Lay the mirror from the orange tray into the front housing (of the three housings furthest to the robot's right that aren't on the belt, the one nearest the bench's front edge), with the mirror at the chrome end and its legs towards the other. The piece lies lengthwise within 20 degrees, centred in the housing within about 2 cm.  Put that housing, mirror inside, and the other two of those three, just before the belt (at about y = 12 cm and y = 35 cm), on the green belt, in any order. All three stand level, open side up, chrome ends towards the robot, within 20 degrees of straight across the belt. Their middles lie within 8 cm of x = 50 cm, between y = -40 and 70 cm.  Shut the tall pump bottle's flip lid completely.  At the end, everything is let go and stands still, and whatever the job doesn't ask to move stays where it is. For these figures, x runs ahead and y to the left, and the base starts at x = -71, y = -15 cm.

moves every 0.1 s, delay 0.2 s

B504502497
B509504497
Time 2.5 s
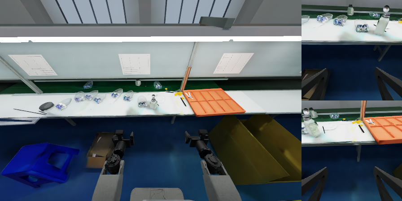C545 R574652324499535594600503500089e568645166 L456655326503536593600496498089e459645167 E500544

B513507497
B516509497
B517510497
B518510497
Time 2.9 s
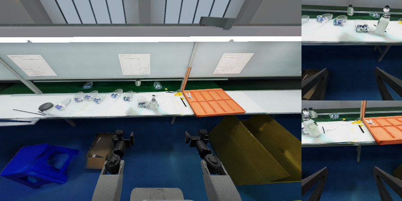C545 R574652324499535594600503500089e568645165 L456655326503536593600496498089e459645167 E500544

B518509497
B518509497
B518509497
B518510497
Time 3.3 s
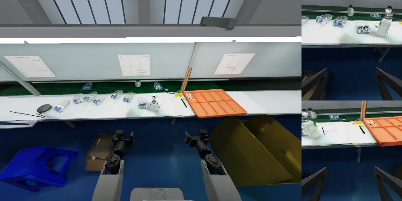C544 R575652327498535594600503501089e570645168 L457655327502536593600496499089e461645168 E500544

B518510497
B518510497
B517510497
B517510497
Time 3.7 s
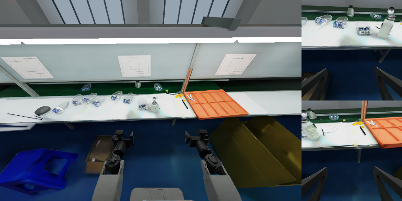C544 R575652327498535594600503500089e570645168 L456655327503536593600496499089e461645168 E500544

B517510496
B518510496
B518509497
B518509497
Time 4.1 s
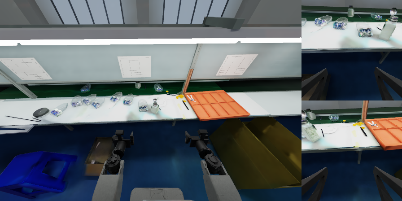C545 R572652327498535594600503501089e568645168 L454655327502536593600496499089e459645168 E500544

B518509497
B518510497
B518510497
B518510497
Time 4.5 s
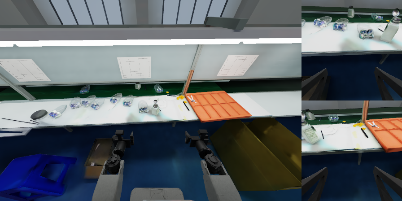C544 R573651327498535594600503501089e569644168 L455654326502536593600496499089e460644167 E500544

B517510497
B517510496
B517510496
B518510497
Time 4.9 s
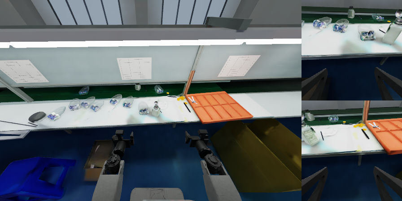C544 R577651326499535594600503500089e571644167 L458654327503536593600496498089e462644168 E500544

B518510497
B518510497
B518509497
B518509497
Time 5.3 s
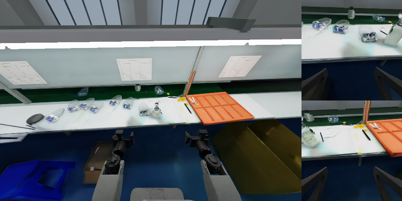C545 R572654327498535594600503501089e567647168 L454657328502536593600496499089e458647169 E500544

B518509496
B518510496
B517510497
B517510497
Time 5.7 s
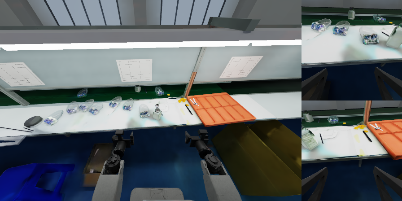C544 R574651326498535594600503500089e569644167 L456654327503536593600496499089e460644168 E500544

B517510497
B518510497
B518510497
B518510496
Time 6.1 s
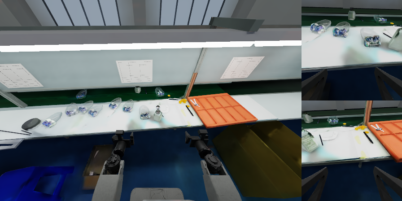C544 R576652326499535594600503500089e571645167 L458655327503536593600496498089e462645168 E500544

B518510497
B518510497
B518509497
B518509496
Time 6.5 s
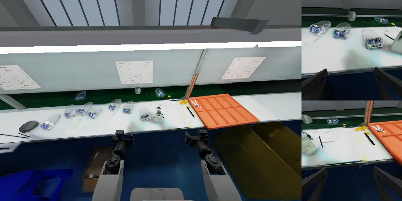C544 R571652325499535594600503500089e565645166 L453655326503536593600496498089e456645167 E500544

B517509496
B517510497
B517510497
B518510497
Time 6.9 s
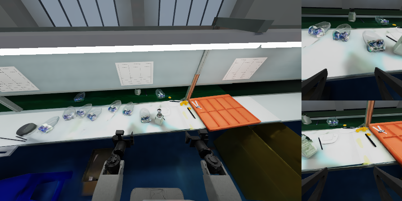C544 R574649325497535594600503501089e571643166 L456653324502536593600496500089e462643165 E500544

B518510497
B518510497
B518510497
B518510497
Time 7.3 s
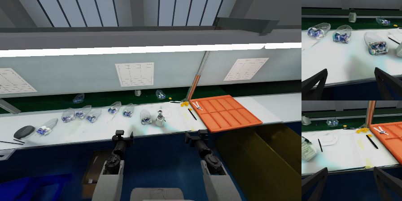C545 R578655325498535594600503501089e573648166 L459658325502536593600496499089e465648166 E500544

B517510496
B517510496
B517510497
B518509497
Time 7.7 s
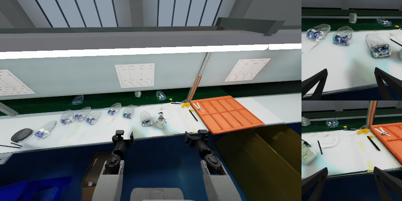C544 R574653326498535594600503501089e570646167 L456656326502536593600496499089e461646167 E500544

B518509497
B518509497
B518510497
B518510496
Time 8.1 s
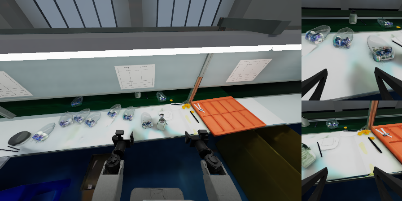C544 R577652328497535594600503502089e574645169 L458655327501536593600496500089e465645168 E500544

B518510497
B517510497
B517510497
B517510496
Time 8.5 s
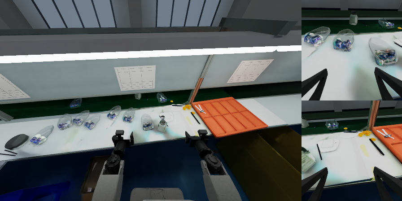C544 R573652325499535594600503500089e568645166 L455655326503536593600496498089e459645167 E500544

B518510496
B518510497
B518510497
B518510497
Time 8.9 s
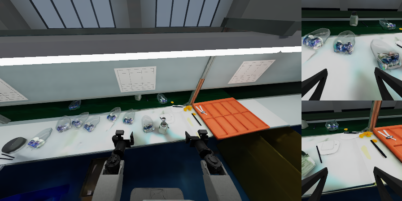C543 R575648332500535594600503499089e568641173 L457652334504536593600496497089e459641175 E500544

B517509497
B517509497
B517509497
B518510496
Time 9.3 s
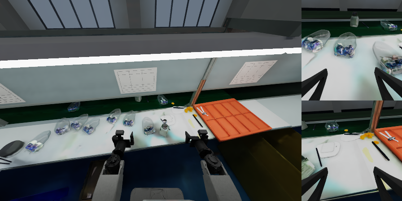C545 R572655326499535594600503500089e567648167 L454658327503536593600496498089e458648168 E500544

B518510496
B518510497
B518510497
B518510497
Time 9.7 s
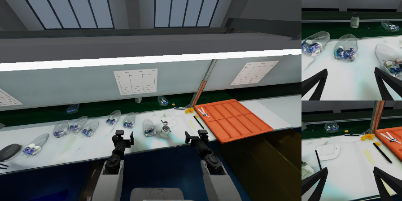C544 R574652327498535594600503501089e570645168 L456655327502536593600496499089e461645168 E500544

B517510497
B517510497
B517510497
B518510496
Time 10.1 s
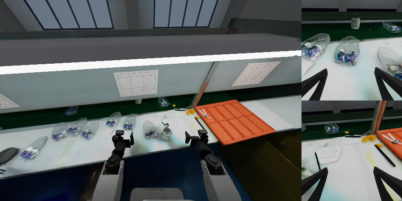C544 R577651325498535594600503501089e572644166 L458654325502536593600496499089e463644166 E500544

B518510496
B518510496
B518510497
B518510497
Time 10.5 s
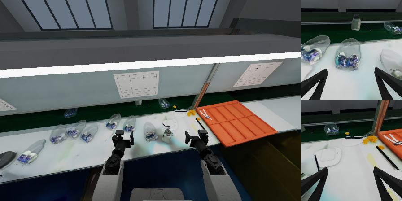C544 R575656327498535594600503501089e571649168 L457659326502536593600496499089e462649167 E500544

B513507498
B509505499
B504503499
hold
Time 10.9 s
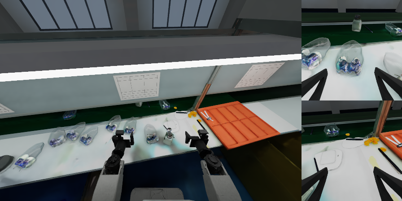C545 R572655324498535594600503501089e568648165 L454658324502536593600496499089e459648165 E500544

hold
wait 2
R497498500499495499500 L488501502498503500460
R495496500499491499500 L476502505497506499460
R494495500499488498500 L463502508496507500460
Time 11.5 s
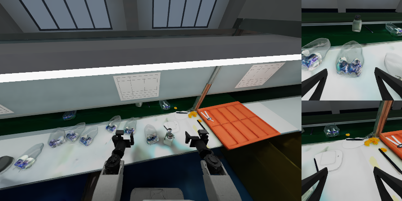C545 R572655323498535594600503501089e568648165 L454658324502536593600496499089e459648165 E500544

R495494500499487498500 L461503510495508500468
R494494500499487498500 L467503509495508500484
R495493500499488497500 L465502509496508500500
R494493500499487497500 L465502508496509500500
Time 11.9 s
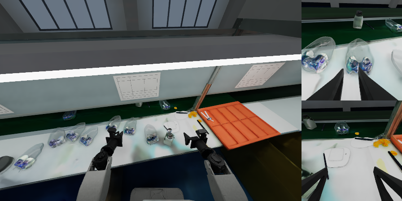C545 R568654323482537591598503518089e579648165 L442659326513542590599493488024e445649169 E500544

R494494500499487498500 L464503508495508500500
R495494501499488498500 L464503508495507500500
R494494501498487498500 L464503509495508500500
R493495501498487498500 L465503508495508500500
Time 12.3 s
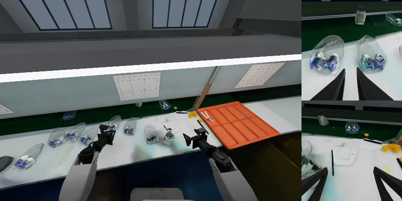C545 R565652322469539587594501533089e590647168 L430661328523547585597491479022e431648175 E500544

R494495501499488497500 L462502509495508500500
R494496501499488497500 L462502509495508500500
R494496500499488498500 L463502509496507500500
R493496500499487498500 L462501509496507500500e455478518
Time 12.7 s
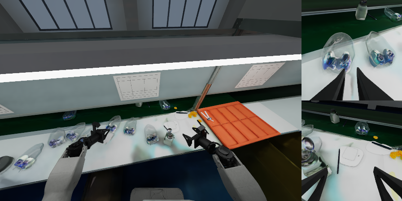C545 R562650322454542578586499551089e603645173 L416663331535552578593487467022e413643182 E500544

R490496500498487498500 L462502509495508500500e455476520
R490495501499488498500 L462502509495508501500
R487493501499485498500 L473498508498504502500
R484494499498482497500 L490496504
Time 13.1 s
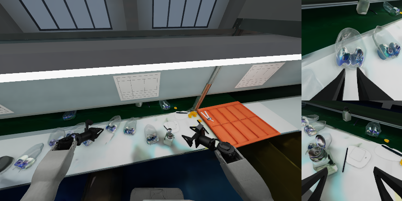C545 R559649321442545568576499565089e613642180 L402665334544557569589482458022e399636188 E500544

R483494500499481497500 L504499500
R484493502499482497500 L503502499
R485495502499484497500 L502502499
R487495502499486497500 L502501499
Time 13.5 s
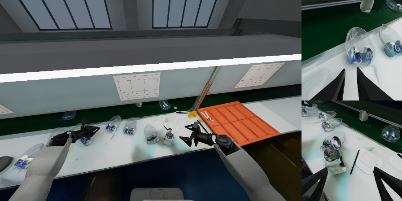C545 R551647320428548550557500582089e624639190 L397664336544558568589484457022e394633192 E500544

R491495503500489498500
R496496503501493499500
R496497502500495499500
R494498500499494499500
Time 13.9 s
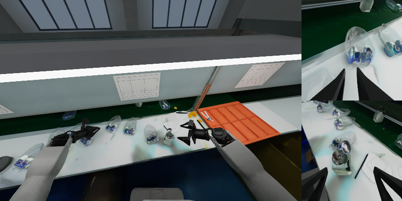C545 R546646320422551536541500591089e630637201 L397664335544558568589484457022e394633192 E500544

R492499499499492499500
R494497502500493499500 Le495496500
R495497502500493499500 Le495496500
R497497502501495499500
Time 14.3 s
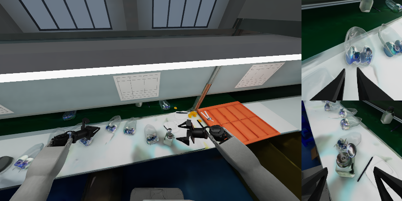C545 R543646318419552527533501595089e632636206 L397664335545558568588483457022e394633191 E500544

R499498502 L497498501
L498498501
L498498501
hold
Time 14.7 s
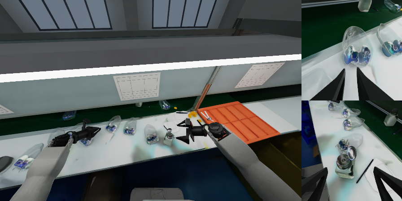C545 R542645319418553524528500596089e633635210 L398665335545558568588482456022e393633191 E500544

hold
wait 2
R490502500
R481504500
R470505500 L503502513500503498500
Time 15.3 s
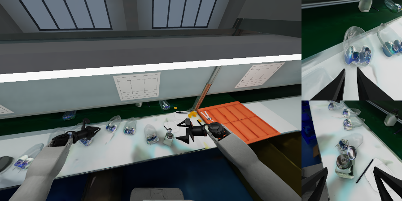C545 R542645319418553523528500596089e633635210 L398665335545558568588483456022e393632191 E500544

R464505502 L506503526501506496500
R474502502 L503500524502504497500
R484499499 L501497528503504497500
R490499496 L505504531502507496500
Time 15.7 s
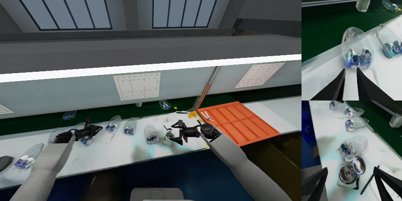C545 R532648318419554522526500596089e628638213 L400667338549557566586480453022e392632196 E500544

R489501493 L507508537501508495500
R492499488 L504502538503507496500
R496500491 L500498528503505497500
R499501489 L500500526502504497500
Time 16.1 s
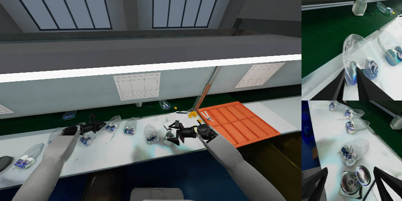C545 R527648317419553523527499596089e625640213 L403669350559552562579476444022e391633210 E500544

R500500493 L502504517501504498500
R500501491 L504506521501504498500
R502499486 L511504523503502496500
R503499480 L521505528505499495500
